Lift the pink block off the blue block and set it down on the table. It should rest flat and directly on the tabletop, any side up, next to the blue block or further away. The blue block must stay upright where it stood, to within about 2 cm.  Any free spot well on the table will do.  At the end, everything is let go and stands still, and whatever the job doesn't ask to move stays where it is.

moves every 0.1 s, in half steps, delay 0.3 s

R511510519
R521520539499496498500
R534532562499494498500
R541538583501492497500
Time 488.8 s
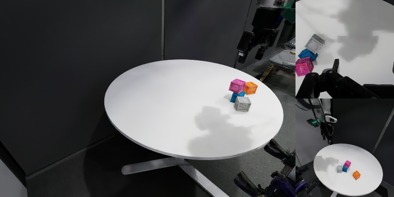C533 R586556388493600502410495457088e638444287

R544542595501490497500
R543544599500490496500
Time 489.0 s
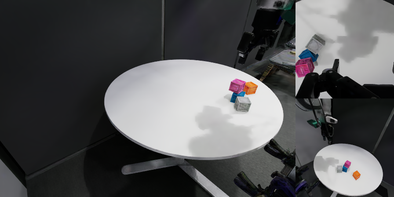C533 R587557390493600502410495457088e637445288

R541546600499490496500
R539546601499490498500
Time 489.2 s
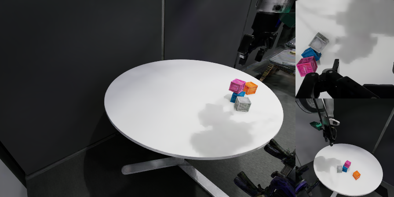C533 R590560394493600502410495456088e636445292

R525534578499492498500
R525534578500492500500
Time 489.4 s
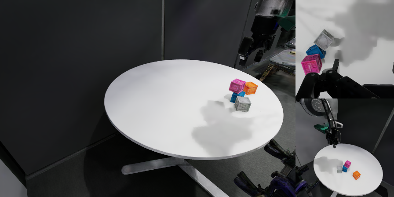C533 R594563400495600502411496454088e634445297

R525536578500490500500
R530540587500490500500
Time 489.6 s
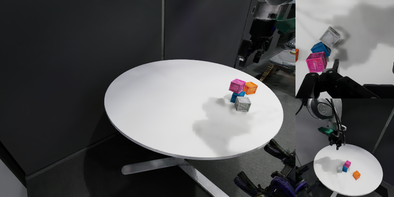C533 R597567406496600501412497453088e631446303

R525532572500492500500
R526538576502492499500
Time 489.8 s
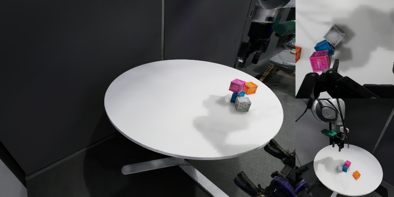C533 R599569409496600501412497452088e630447307

R527544578502492499500
R531550584502492499500
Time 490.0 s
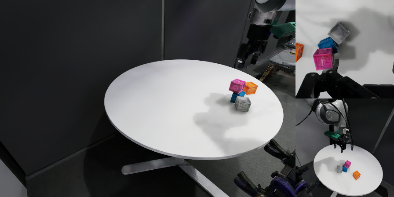C533 R602572414497600500414497450088e628449312

R524540570501494502500
R525546572500492500500
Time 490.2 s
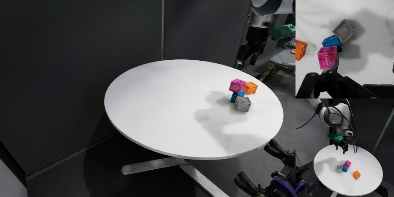C533 R604575419498600500414498448088e626451317

R525550574500492500500
R526554576502490499500
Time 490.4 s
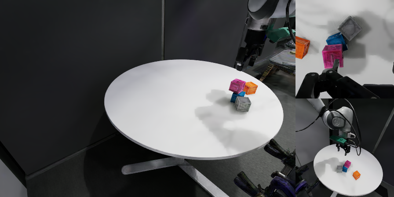C533 R606579423498600500415498447088e625453321

R520544565503492501500
R515544556503492501500
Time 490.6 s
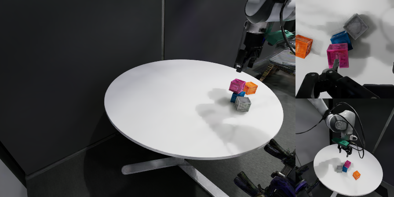C533 R608582426499600499416499446088e624455325

R509540548501492502500
R505536543501494502500
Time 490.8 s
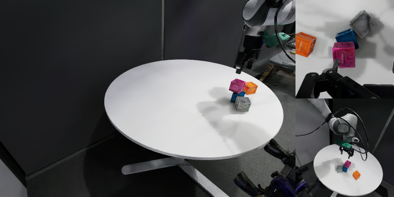C533 R610586430499600499417499445088e623458330

R504532539503494501500
R502526535503494501500
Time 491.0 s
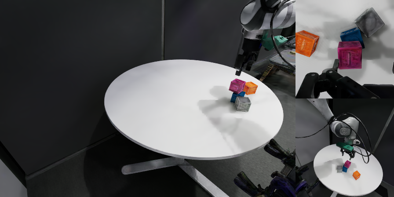C533 R612590433500600499417499444088e622461333

R500516528503494503500
R498512524501496504500
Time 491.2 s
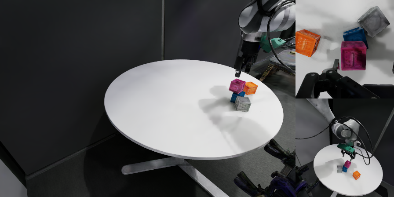C533 R613593435500600499418500443088e622463336

R498512522501496504500
R498514522501496504500
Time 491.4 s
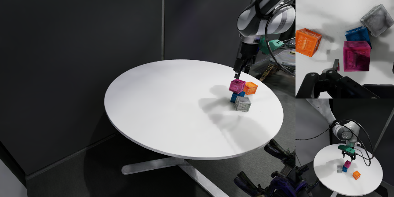C533 R613595436501600499418500442088e621464337

R497516520503494503500
R497516520503494503500
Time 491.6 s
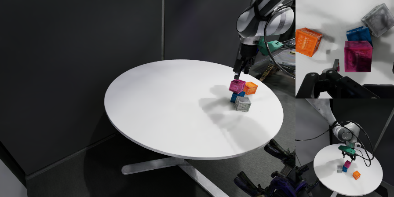C533 R614596437501600499419500442088e621465338

R496512518
R496506518
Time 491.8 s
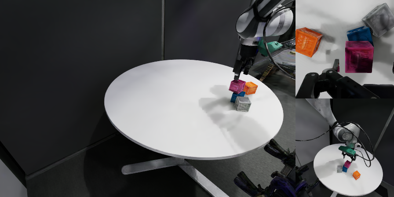C533 R614597437501600498419500441088e621465339

R496500518
R495498517
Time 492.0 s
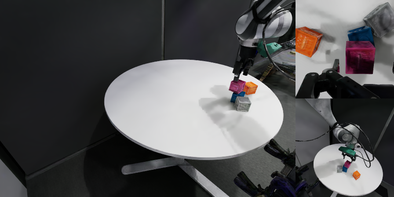C533 R614599437502600499420500440088e621466340

R497496516
R497496516
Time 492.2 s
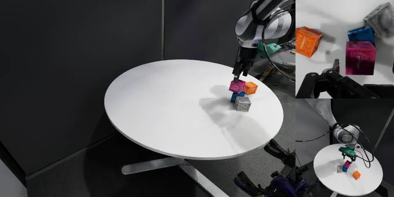C533 R614599437502600499420501440088e621467340

R499498513
R499500509
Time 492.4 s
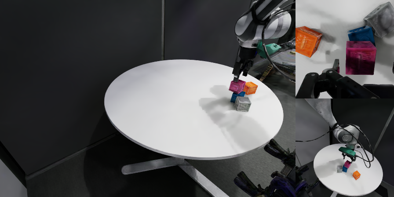C533 R614599437502600499420501440088e621467340

R498502505
hold
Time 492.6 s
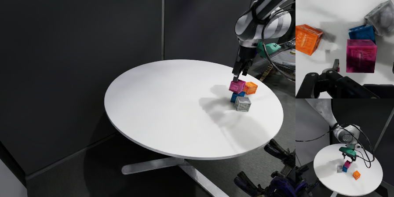C533 R614599438501600499420500440088e621467340

hold
hold
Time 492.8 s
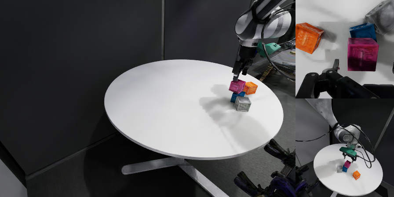C533 R614599439500600500421500439088e621467341

hold
hold
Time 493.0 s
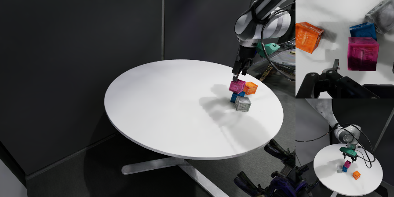C533 R613599439500600500421500439088e621467341

R503516497
R505532496
R505540496
R504544494
R502538495
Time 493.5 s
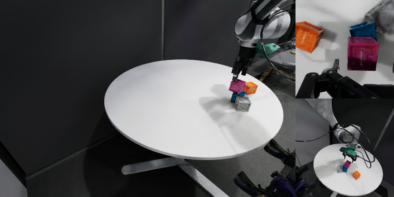C533 R613600440500600500421500439088e621468341

R503530497
R501524497
